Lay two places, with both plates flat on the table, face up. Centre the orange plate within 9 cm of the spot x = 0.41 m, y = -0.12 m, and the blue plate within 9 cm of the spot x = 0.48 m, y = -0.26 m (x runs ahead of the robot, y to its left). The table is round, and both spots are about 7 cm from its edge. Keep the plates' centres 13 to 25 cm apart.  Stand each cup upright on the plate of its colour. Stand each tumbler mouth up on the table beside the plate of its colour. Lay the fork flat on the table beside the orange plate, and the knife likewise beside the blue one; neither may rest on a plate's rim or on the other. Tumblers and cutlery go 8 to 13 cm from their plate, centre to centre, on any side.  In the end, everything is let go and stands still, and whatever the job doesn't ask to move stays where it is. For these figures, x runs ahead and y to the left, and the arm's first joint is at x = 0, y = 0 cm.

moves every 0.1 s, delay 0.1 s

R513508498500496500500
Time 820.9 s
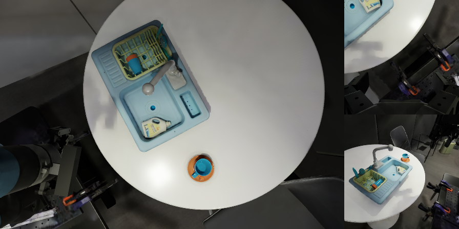C585 R434666238502600500483500401085

R525516496500492500500
R545528493500487501500
R554535492500484501500
R562541491500482501500
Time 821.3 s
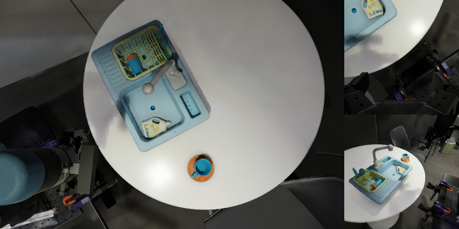C585 R444672236502600500494500400085

R563542491500481501500
R563542490500481501500
R563542490500480501500
R563541490500481501500
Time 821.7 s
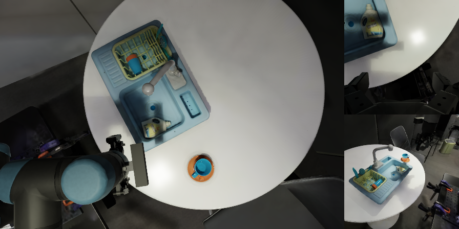C585 R467686233502600500518500402085

R564541491500481501500
R564541491500481501500
R564542490500481501500
R563542490500481501500
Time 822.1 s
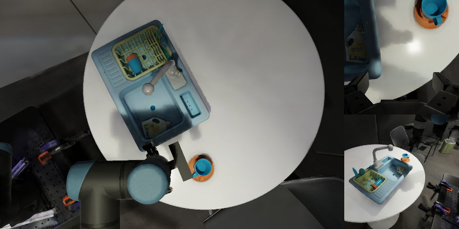C585 R490701229501600500541500409085

R563541490500481501500
R562540491500481500500
R561540491500481501500
R549533492500485501500
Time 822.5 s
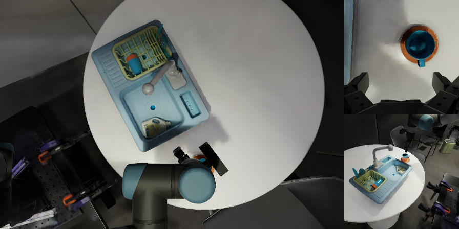C585 R513715226501600500561500421085

R537527493500489501500
R518514496500495500500
R507508498
R499502499
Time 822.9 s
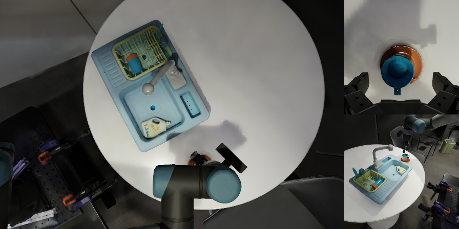C585 R526722224500600500571500430085

R499502500
R499502500
R499502500
R499502500
R499502500
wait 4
R494511498500497501500
R490523496500495501500
R490534495500495500500
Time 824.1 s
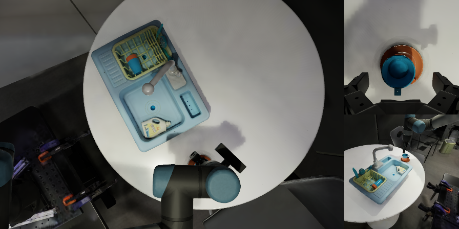C585 R525725223500600500572500431085

R494537497
R497535498
R499531499
R500518499
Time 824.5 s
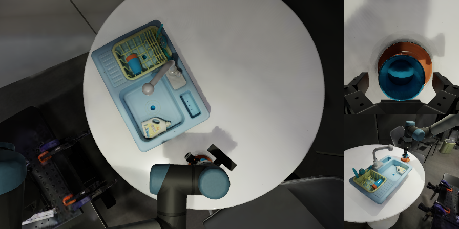C585 R522738222500600500574500433085

R500507500
R500499500500499500460
R501499500500499500460
R501498500500500500460
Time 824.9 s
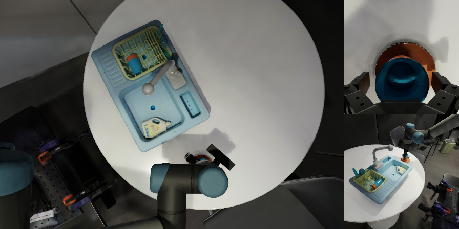C585 R522741222500600500575500433075

R501498500500500500460
R501499500500500500460
R501499500500500500460
R501499500500500500460
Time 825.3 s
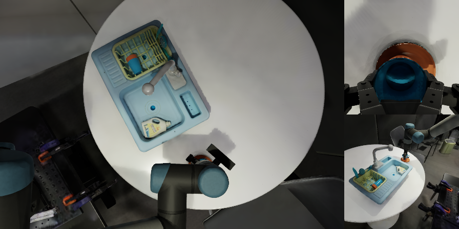C585 R522741222499600500575501434055

hold
hold
hold
hold
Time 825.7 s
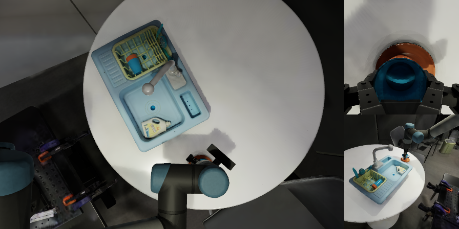C585 R522741222499600500575501434055

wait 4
R504491502
R508482503
R527484510
R542491516
R554498522
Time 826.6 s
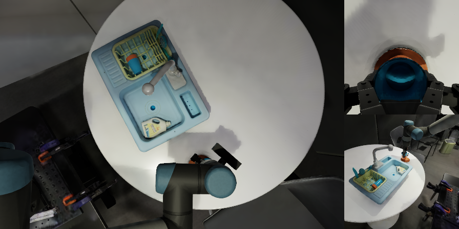C585 R528736224499600500575501434055

R553500522
R547506520
R540511517
R522515511
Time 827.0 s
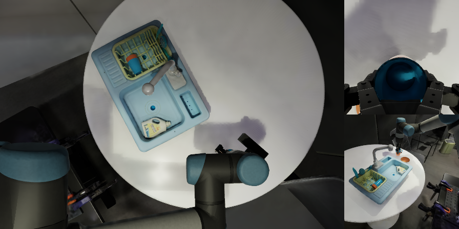C585 R547736231500600500575500434055

R510517506
R500513502
R499509502
R499504502
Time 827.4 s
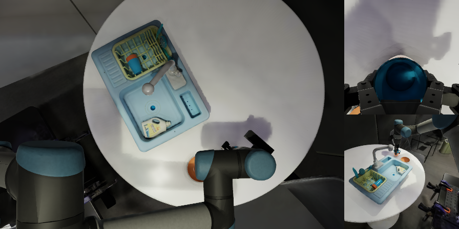C585 R551741233500600500575501434055

R499503502
R499503501500500500525
R499502501500500500525
R499502501500500500525
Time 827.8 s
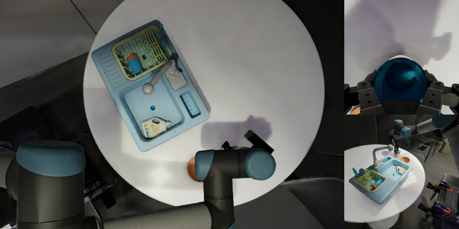C585 R551741233500600500575500434058

R499501501500500500518
R499501501500500500506
hold
hold
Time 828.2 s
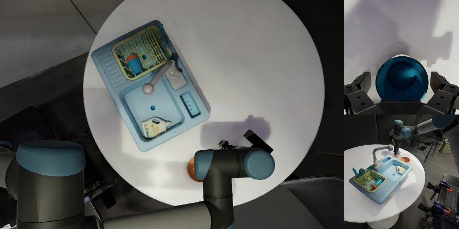C585 R551742233500600500575500434080

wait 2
R500486500
R500473500
R500450498500498499500
R501437496501495497500
R501453488501485491492
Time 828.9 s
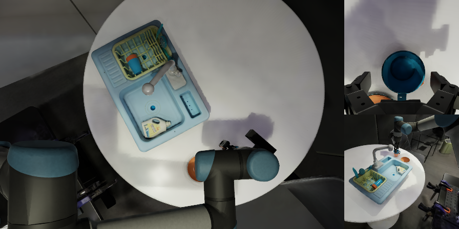C585 R550732233499600500576501435080

R500478480502476486492
R498501476502470483485
R498503477503470483492
R496505480503470483486
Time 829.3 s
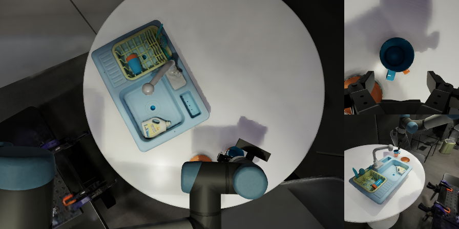C585 R550725227514599505590489459067

R495504482503470483493
R494504485502470483487
R493504487502471483493
R492504490502471483486
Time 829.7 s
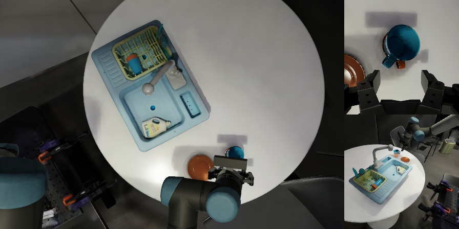C585 R548729221530594517595470494053

R490503492503470483492
R489503496502470483486
R488503498502470483493
R487503501502470483486
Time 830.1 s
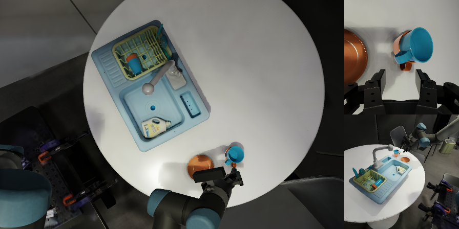C585 R544732219539586533583451527038

R485504503502470483492
R484505506502471484483
R483505509502472485490
R486504508502478488491
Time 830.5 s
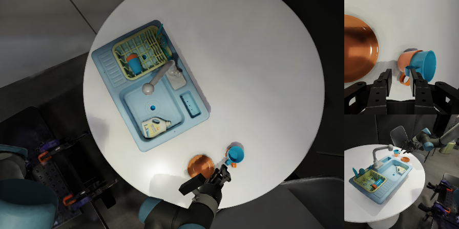C585 R539734221540576551556436552021

R488504507502483490500
R494503503501492495500
R498502501500496498500
R500501498
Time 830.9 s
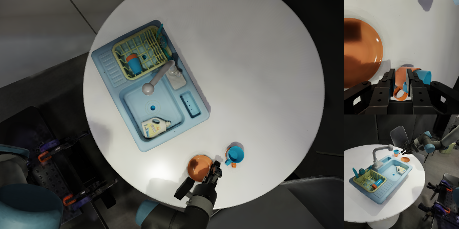C585 R535735224538571560538429560017

hold
hold
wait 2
R498504508
R496509517
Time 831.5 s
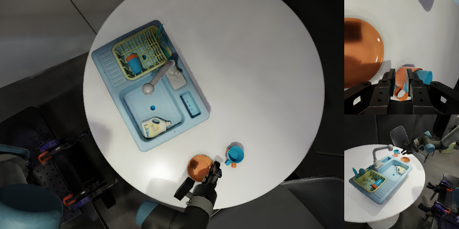C585 R535735224537571560538430560017

R494516526
R493521529
R494521521
R496519511
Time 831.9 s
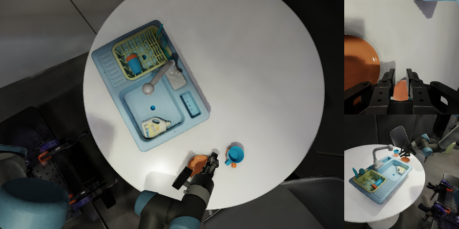C585 R534740232538571560538429560017

R496511498
R494504493
R492499489
R492497488
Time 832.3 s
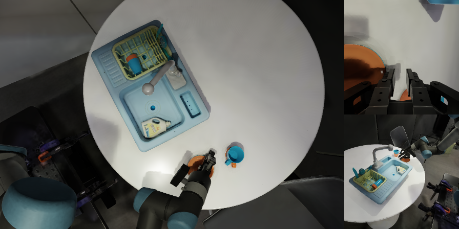C585 R532744232537571560538430560017

R492496488
R492495488
R493497488
R493500488
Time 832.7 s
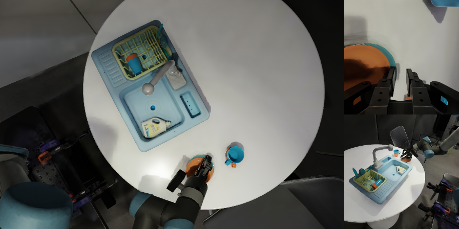C585 R529744228537571560538430560017

R493502488
R493502488
R493501487
R492500486
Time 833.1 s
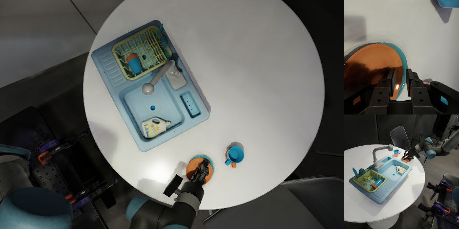C585 R526745223537571560538430560017

R492486487
R493474488
R486473473
R477482456
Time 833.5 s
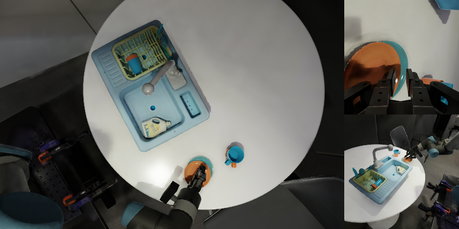C585 R523741219537571560538430560017

R470493443
R470497442
R478505456
R485509470
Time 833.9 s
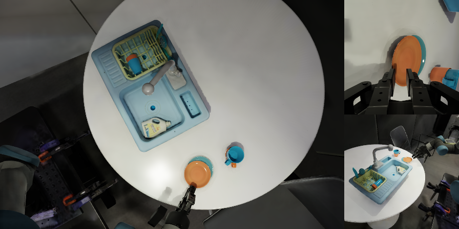C585 R513739200537571560538430560017

R494507488
R497503495
hold
hold
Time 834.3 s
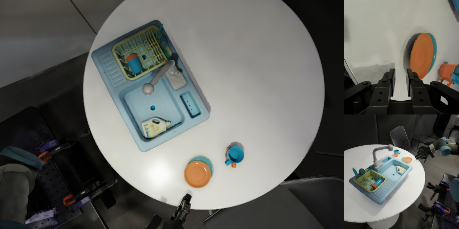C585 R511741195537571560538430560017

R502502509
R505504517
R508507525
R509509525
R508509519
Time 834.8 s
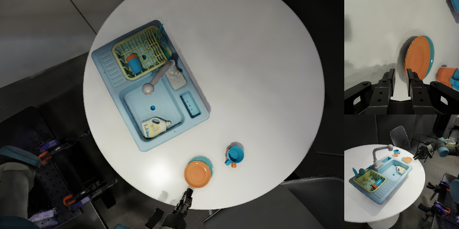C585 R513743200538571560538429560017

R506509512
R503506505
R502504503
R502501501
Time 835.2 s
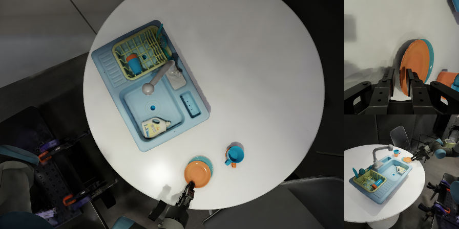C585 R514745205538571560538429560017

R502501501
R501501501500500500483
R501501501500500500483
R501501500500500500485
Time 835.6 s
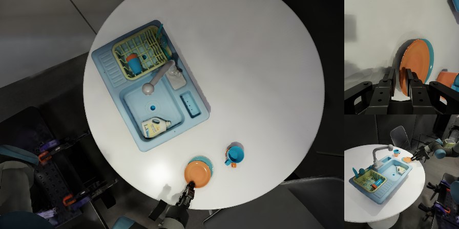C585 R515745205538571560538429560010

R500501500
R499501500500500500495
R499501500500500500495
hold
hold
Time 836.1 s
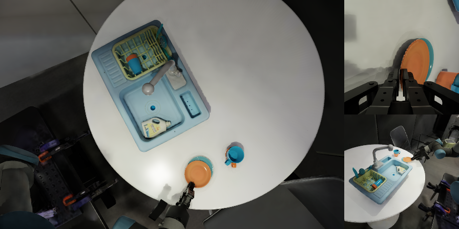C585 R515745205538571560538429560005

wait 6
R499488499
R498476498
R482467499500496500495
R466468500500492500500
R447478504500487499500
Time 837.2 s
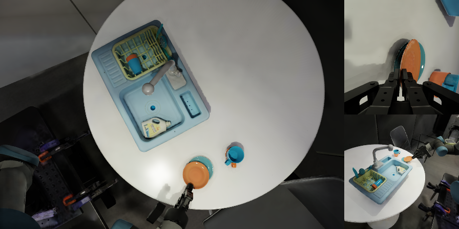C585 R511738205535571561537429560003

R440489507500485499500
R434498509500484499497
R434498508499483499497
R434498508499483499497
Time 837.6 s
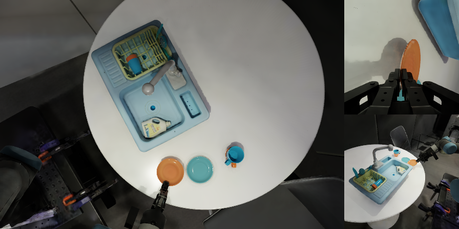C585 R489735208523571567525429566003

R434498508499483499497
R447505507500487499497
R460512505500490499497
R481517502500495499497
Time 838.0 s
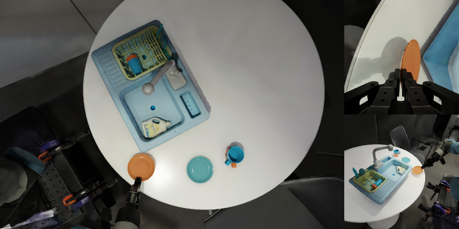C585 R466737211510571570511429570003

R492517500
R500516499
R500514500
R500509500
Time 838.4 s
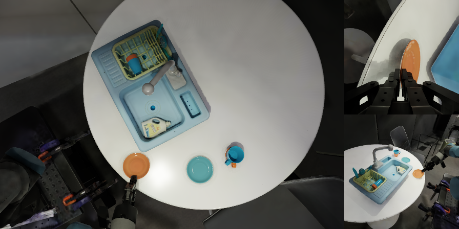C585 R464743212508571570509429570004

R500504500
R500501499
R500501500
R500501500500500500514
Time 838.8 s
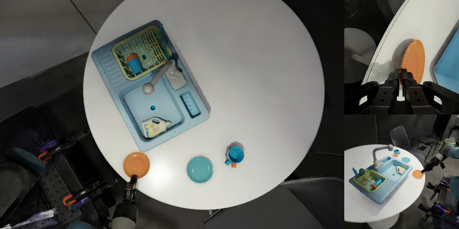C585 R464744212509571570509429570004

R500500500500500500510
R500497497500500500510
R500495495
R500493492
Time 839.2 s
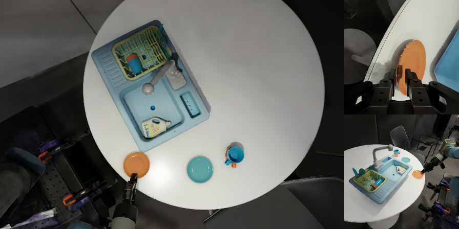C585 R464744211508570570509429570014

R500492492
R501492492
R501492492
R502494494
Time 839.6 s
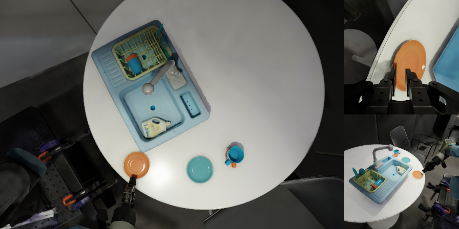C585 R463742209508570571509429570014

R502496496
R502498498
R502498498
R502498499
R502498499
R501498499
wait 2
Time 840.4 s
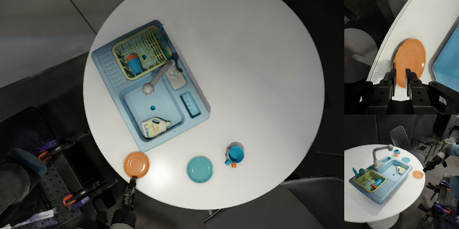C585 R463741208509571570509429570014

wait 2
R502488499
R504476498499501500500
R527476501498506501500
R547486506496510501500
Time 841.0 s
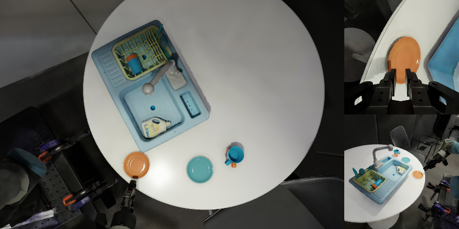C585 R465736207509571570510430570014

R565497511496512502508
R566501513495512502508
R567504513496512502507
R566504514495513502500
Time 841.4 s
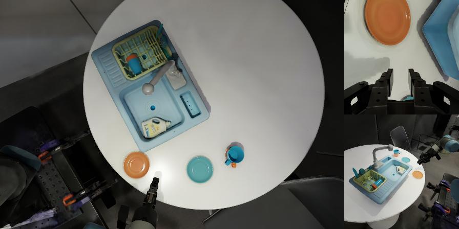C585 R487734210518575563521434572022

R567505513496513502500
R567505513495513503500
R565505512496512503500
R562505513496512503500
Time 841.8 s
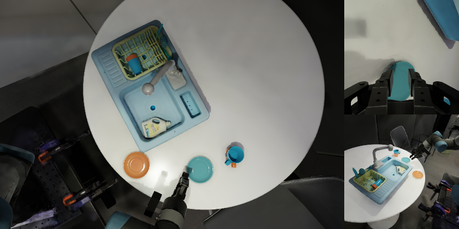C585 R511734214526579555534439571022

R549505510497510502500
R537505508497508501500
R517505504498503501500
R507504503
